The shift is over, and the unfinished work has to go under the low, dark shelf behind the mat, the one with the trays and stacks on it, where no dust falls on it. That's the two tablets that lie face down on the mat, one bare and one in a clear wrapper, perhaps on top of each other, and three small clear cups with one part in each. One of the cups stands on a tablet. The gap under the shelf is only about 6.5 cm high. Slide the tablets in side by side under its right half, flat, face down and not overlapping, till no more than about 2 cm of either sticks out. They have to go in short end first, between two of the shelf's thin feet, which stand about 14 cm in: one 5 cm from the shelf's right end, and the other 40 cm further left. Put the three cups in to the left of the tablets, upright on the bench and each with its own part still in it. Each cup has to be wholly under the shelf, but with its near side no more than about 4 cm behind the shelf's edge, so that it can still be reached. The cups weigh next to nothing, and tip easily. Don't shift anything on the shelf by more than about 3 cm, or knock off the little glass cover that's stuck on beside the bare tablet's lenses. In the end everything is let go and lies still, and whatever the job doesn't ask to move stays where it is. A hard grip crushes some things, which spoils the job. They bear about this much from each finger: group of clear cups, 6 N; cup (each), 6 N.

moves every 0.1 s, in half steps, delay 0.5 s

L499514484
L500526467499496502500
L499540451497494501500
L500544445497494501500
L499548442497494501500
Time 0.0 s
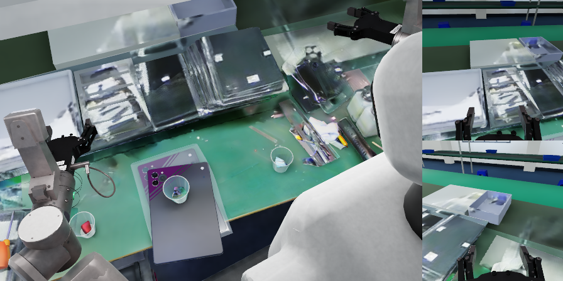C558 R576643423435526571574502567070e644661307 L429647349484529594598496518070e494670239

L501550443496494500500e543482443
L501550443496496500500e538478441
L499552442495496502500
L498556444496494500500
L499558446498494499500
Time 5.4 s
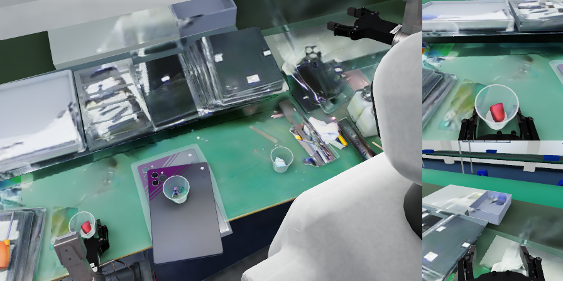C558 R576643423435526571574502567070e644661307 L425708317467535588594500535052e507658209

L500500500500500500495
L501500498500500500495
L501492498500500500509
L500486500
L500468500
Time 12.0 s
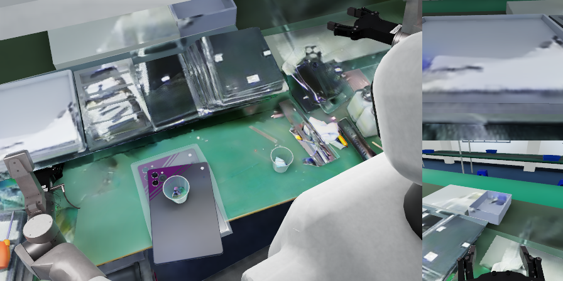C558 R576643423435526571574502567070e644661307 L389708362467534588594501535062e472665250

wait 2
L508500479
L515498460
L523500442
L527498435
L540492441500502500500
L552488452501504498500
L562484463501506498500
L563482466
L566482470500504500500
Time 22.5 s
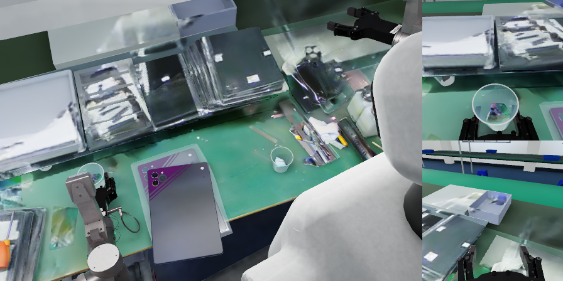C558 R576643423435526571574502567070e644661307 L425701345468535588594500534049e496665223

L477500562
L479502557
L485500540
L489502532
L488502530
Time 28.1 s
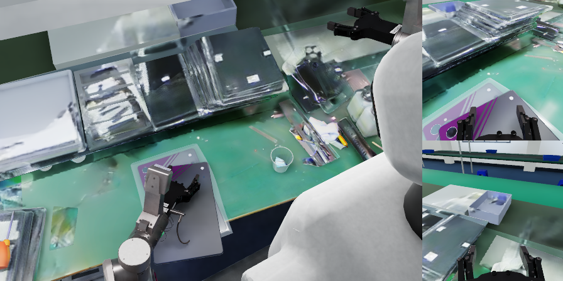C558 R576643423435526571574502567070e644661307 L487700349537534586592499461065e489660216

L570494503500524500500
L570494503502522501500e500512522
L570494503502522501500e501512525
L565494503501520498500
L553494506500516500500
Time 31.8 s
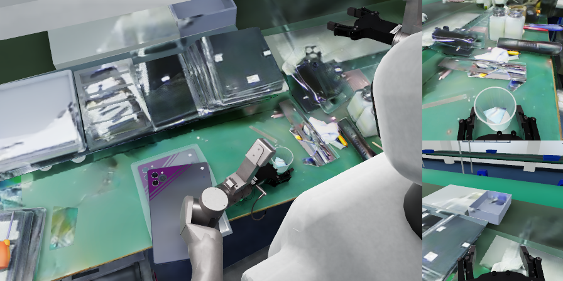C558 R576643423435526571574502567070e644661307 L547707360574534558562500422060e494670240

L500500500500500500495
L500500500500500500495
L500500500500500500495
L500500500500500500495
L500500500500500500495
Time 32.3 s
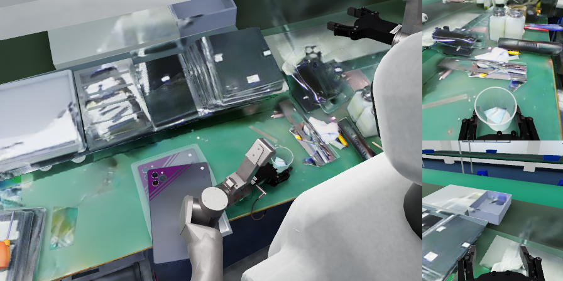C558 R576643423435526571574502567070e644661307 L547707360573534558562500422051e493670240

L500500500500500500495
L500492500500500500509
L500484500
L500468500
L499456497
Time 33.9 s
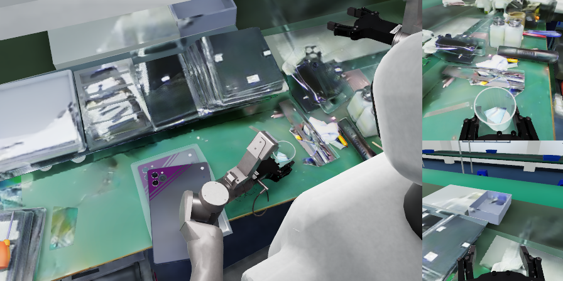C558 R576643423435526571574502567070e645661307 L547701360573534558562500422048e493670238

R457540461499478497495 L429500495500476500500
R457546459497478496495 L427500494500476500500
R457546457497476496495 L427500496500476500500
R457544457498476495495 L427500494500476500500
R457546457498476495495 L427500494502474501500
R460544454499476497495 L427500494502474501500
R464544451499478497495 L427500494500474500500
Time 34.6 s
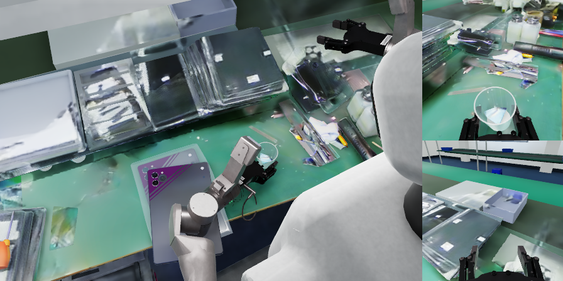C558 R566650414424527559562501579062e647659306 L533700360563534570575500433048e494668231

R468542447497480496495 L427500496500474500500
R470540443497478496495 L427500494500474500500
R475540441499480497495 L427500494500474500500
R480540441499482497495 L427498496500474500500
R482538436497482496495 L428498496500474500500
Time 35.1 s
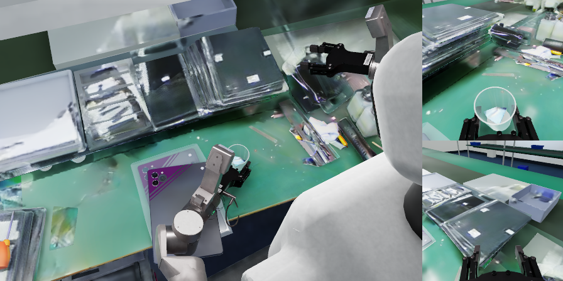C558 R556660403414529542544500590055e651657305 L514700358546534582587500452048e496665223

R485536435497482496495 L427498494500474500500
R488532432499484497495 L427498494501474498500
R491532431499484497495 L427500496501474498500
R494530430499484497495 L427500496500474500500
R496530431499486497495 L427502494498474499500
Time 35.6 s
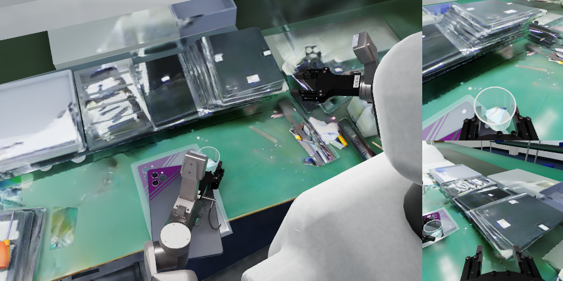C558 R550669388409532527528500596047e653654302 L496700357526534590596501472048e500664219

R497528428498488499495 L427500494500474500500
R498528426498488499495 L427498496500474500500
R500528427499486497495 L427500494500474500500
R499526428499486497495 L427500496500474500500
R501526429498488499495 L427498496501474498500
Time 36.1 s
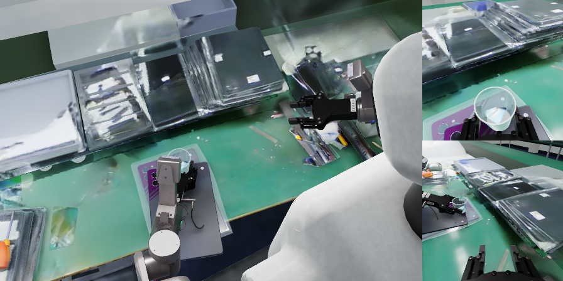C558 R547676372407534514515499599039e657651297 L477700356505535594600500494048e504663218

R500526427498488499495 L426498497501474498500e494506513
R500528427496488498495 L426500497502476501500e485506513
R499526428498486499495 L428500496499478502500
R499526428499486497495 L434508499500482500500
R501526429499488497495 L439516502502486501500
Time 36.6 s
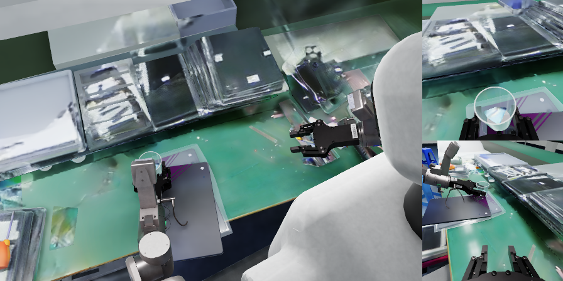C558 R547682355406534504504499600032e660646290 L459700354484535592599500517048e507665221

R500524427498488499495 L448528510500492500500e467510522
R501526429498488499495 L457530519e460510523
R501526429498488499495 L466518539
R501526429499488497495 L474508554
R500526431496488498495 L477500560
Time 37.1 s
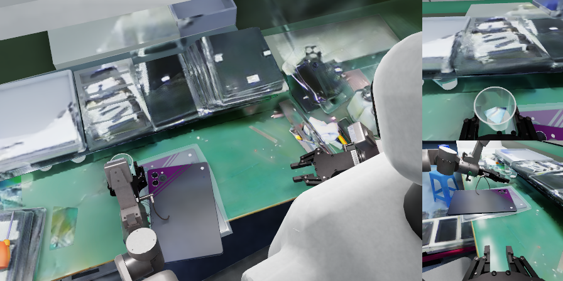C558 R547689338407536494493499600024e662642285 L442702353468534588594500533048e505667226

R498520439498490499495 L480500555
R501516456498492499495 L485500540
R500506478498496499495 L488502534
R501504494500500500495 L489502532
R501502498500500500495 L491500531
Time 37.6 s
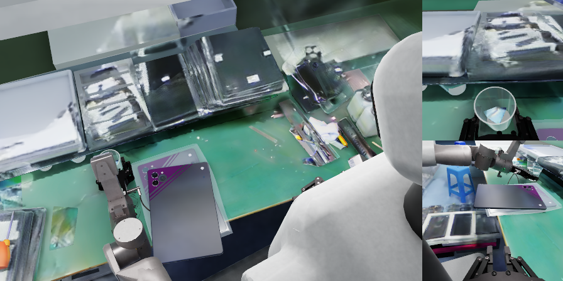C558 R547695321409537483482499598016e663639282 L434706362467535588594500535048e498669234

R501500498500500500495 L493500528
R501500498500500500495 L494502522
L497500512e486498506
L499502511e485498504
L497504512
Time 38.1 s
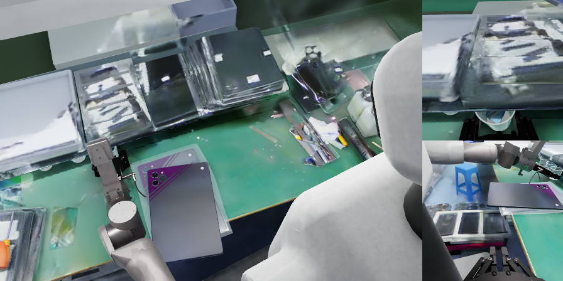C558 R547697315409537480479500598005e663638281 L431706370467535588594500535048e494671242

R500500500500500500509 L497504516
L495504515
L497502512
L499502506502500501516
L501502503500500500516
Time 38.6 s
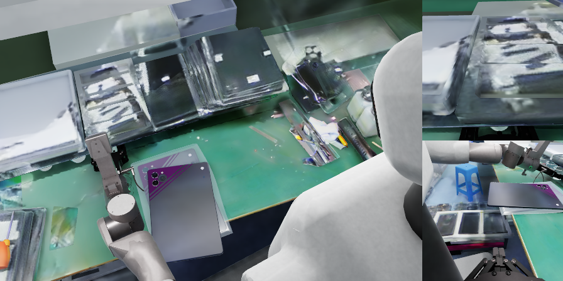C558 R547697315409537480479500598000e663638281 L430707373467535588594500535048e492671245

L501502503500500500510
hold
L501498503
hold
hold
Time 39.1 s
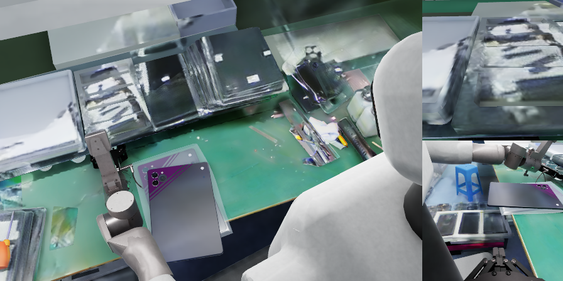C558 R547697315409537480479500598000e663638281 L429708375467534588594500535062e491671247

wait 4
R482502491500498500490 L507498481
R462504482500494500500 L515496460
R445504476501492503500 L523496440
R440506473501492503500 L524496432
R436506471502492501500 L532488433498502499500
R434504470502492501500 L539480439498506499500
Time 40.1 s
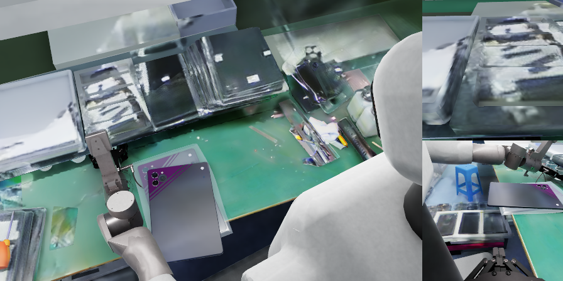C558 R546697314410538480478500598000e662640281 L429707375467534588594500535063e492670244

R434502470501492503500 L541478442500512500500
R434504470501492503500 L542482440499516502500
R436506471501490503500 L538490436499526502492
R436506471499490502500 L536494435499534502492
R436506471500492500500 L526498433497536501488
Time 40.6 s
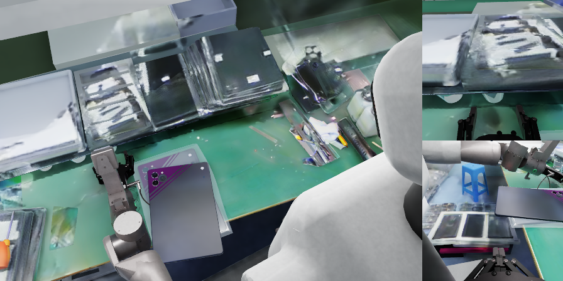C558 R532699307411538474471499596000e655648283 L437704360469534589594500533063e496668231

R434504470501492503500 L529500436497538501492
R434506470501492503500 L525500439498538504489
R436508471502492501500 L523504438498538504493
R437510469 L523504438499536502490
R437512469 L523504438497536501493e466470479
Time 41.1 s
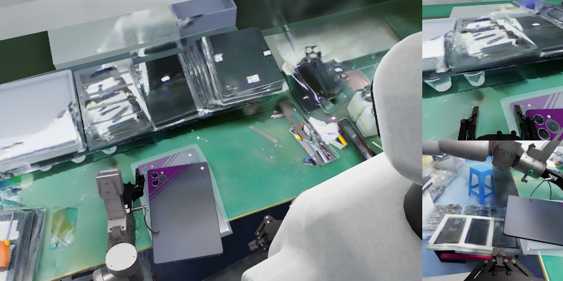C558 R517701300413538467464498593000e644658284 L448701346492533594600499509053e493660215

R460508481 L524504441497538501490
R486502493 L522502442499538502493
L522502442498538504490
L522502442499538502493
L523500442499536502490
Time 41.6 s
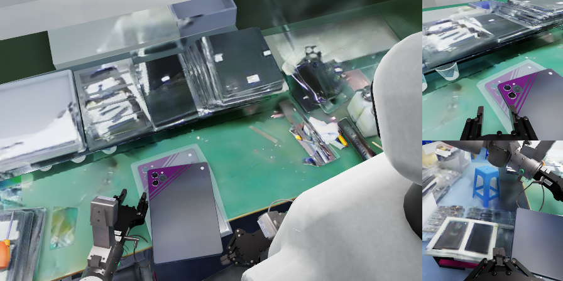C558 R502703292415537464460497591000e633664285 L456700332524533591597501474038e482652207

L523502444499536502493
L525500443499538502489e439460506
L525500443499538502493e434454508
L528502438496540503491
L531502437497540501494
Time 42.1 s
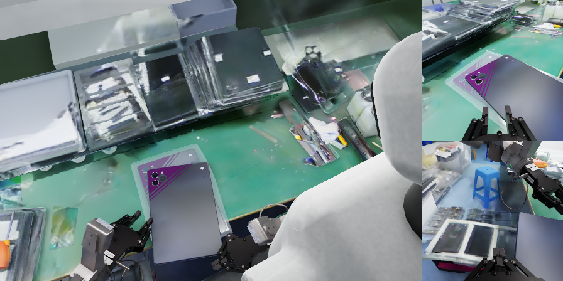C558 R500703291415537463459497591000e630665285 L463700318553533578582502443023e473645205

L524502445499534502494e456466512
L520506454499524502500e455458511
L518508458497520501500
L513504473498512499505
L510506480e478470505
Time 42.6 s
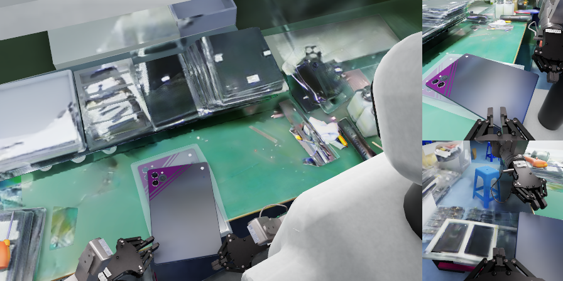C558 R500704291415537463459497591000e630665285 L471700303576534555558503418007e461638207

L507508481e473466505
L510512474496504500496
L510510480
L507506486
L507506486e475470510
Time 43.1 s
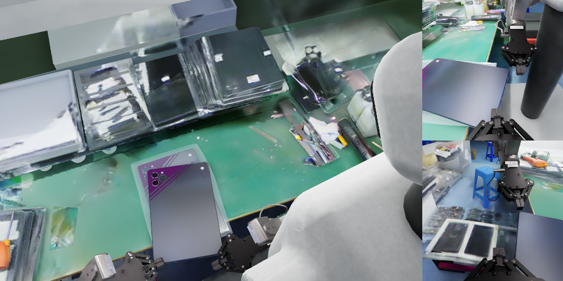C558 R500704291415537463459497591000e630665285 L474700295583534545547505412001e455632209

L507506486e471464515
L507508481497504501500
L505504489
L500500496
Le489490508
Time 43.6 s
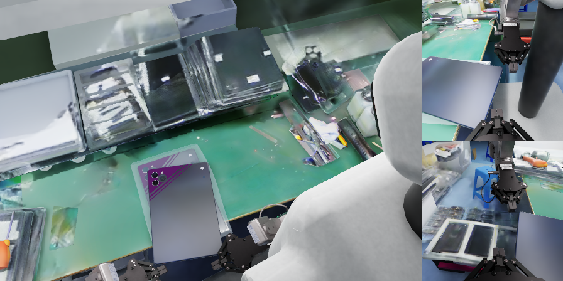C558 R500704291415537463459497591000e630665285 L476703292583534545546504411000e452627209

Le489490508
hold
hold
hold
hold
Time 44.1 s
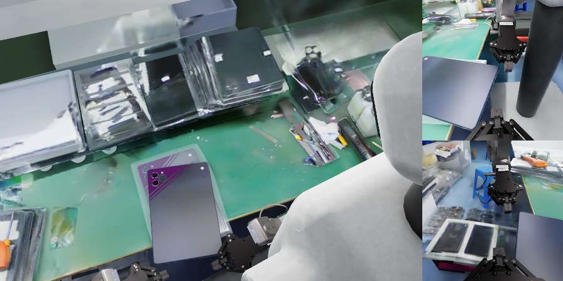C558 R500704291415537463459497591000e630665285 L477704289583534543545503411000e449624211

hold
hold
hold
hold
R496510505 L497510505
R491520509500502500500 L493518510503502499500
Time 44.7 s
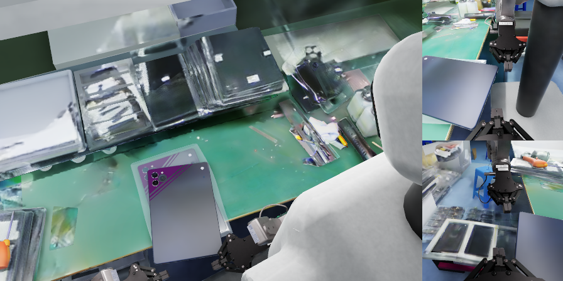C558 R500704291415537463459497591000e630665285 L477703289584535543545503411000e448623211

R490514515499508502500 L492518516
R492508521499510502500 L493512523e490510522
R495504520499510502500 L496506522e482498523
R496500518500510500500 L496504518
R499498520498510499500 L498502517499498502500
R502498528500512500500 L504500515500494500500
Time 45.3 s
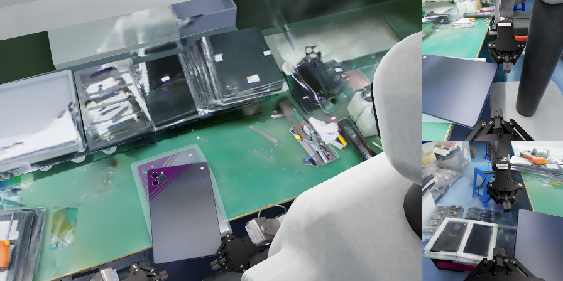C558 R499706293414537465461496592000e629665285 L476706290584534542544503410000e448626213

R504500533500514500500 L507498517498492499500
R505502536500514500500 L507500517498490499500e489484504
R505500540500518500500 L509500522500490500500e489484504
R503500544500520500500 L511500523500490500500
R503500544500516500500e504498500 L509500527500490500500
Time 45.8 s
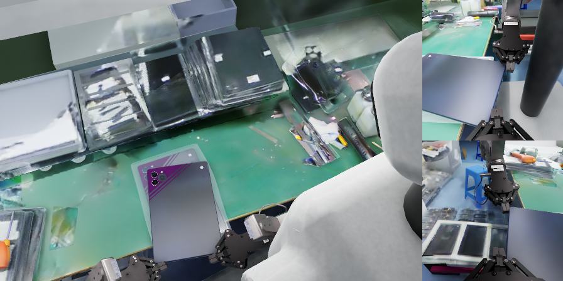C558 R498707297411536472469497595000e629665283 L476706296583534544546504411000e447627216

R502500546500514500500e503502508 L507500526500488500500
R501500545503512499500 L505500527500490500500
R499498539502510501500 L507500523500492500500
R497496534502508501500 L504500520500494500500
R498496523 L504500511
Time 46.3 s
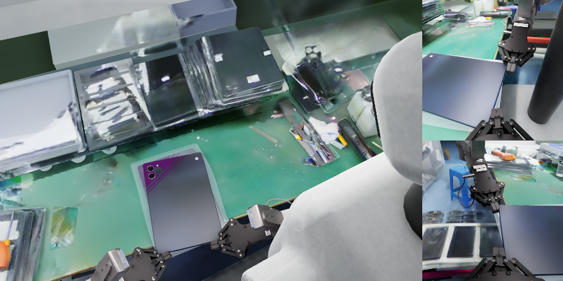C558 R499707306408536484482498598000e630664281 L478706302578534552554503416000e446625216

R498496519500506500500 L502500510500498500500
R497496521500506500500 L501500512
R496496522502506501500 L500500513500496500500
R496496522e501504512 L500500513
R498496521502506501500e503504512 L501500512500496500500
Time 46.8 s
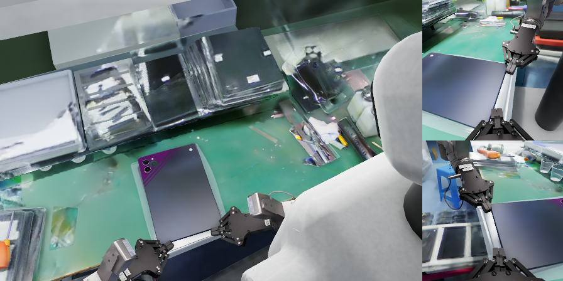C558 R499707313408537490488497599000e630664282 L478707307575534557560503420000e446625215

R499498520 L501500512
R498496513 L503500508
R497498510 L503500504
R499498506
R499498506
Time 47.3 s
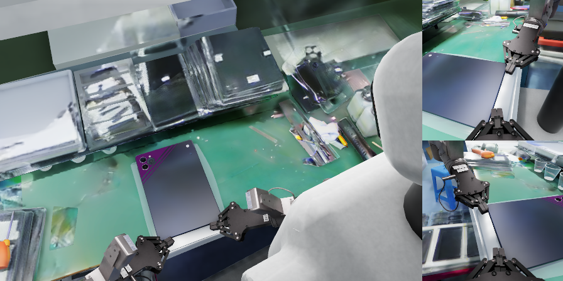C558 R498707317407537494492496600000e629664283 L478707309573535559562503422000e447626215

R499498506
R499498506
R500498504
hold
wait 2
R496498505 L496500505
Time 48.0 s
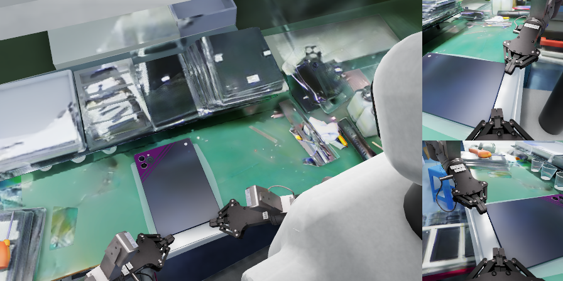C558 R498707318407537494492496600000e629665284 L478707310573534559562503422000e447627215

R491498509 L492500512
R489500514 L489500519
R490502520 L490500522
R491502529 L488500530
R487500536500498500500 L485500535
R485500540e484514541 L483498540503496499500
R485500540500498500500e485512544 L483498540
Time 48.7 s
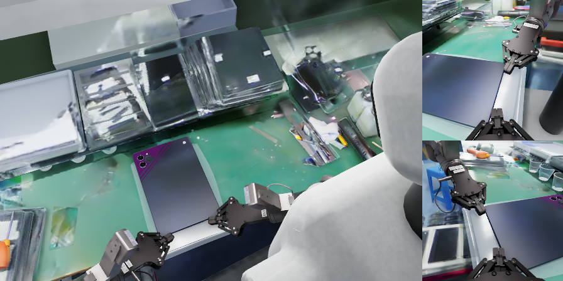C558 R497707320407537495493496600000e628666286 L478707312573535559562503422000e447628216

R487504536 L483500539
R487504536500496500500 L483498539
R484502537504506500500 L483498540503488504500
R483500539509518500500 L482500542506480505500
R482502529507520499500 L487500536505484504500
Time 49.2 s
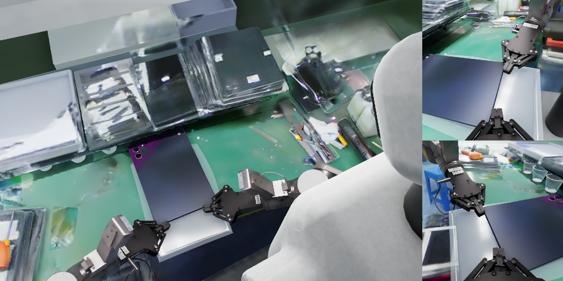C558 R494706328407536494492496600000e624668291 L475707320572534560563503422000e448633219

R483504525505516498500 L488500534503488504500
R483502525503512499500e490504515 L484496537504490502500
R482500527503508499500e491504527 L482494538504492502500
R482502529503504499500 L479496539503492504500
R481502531503504499500 L478498541503492504500
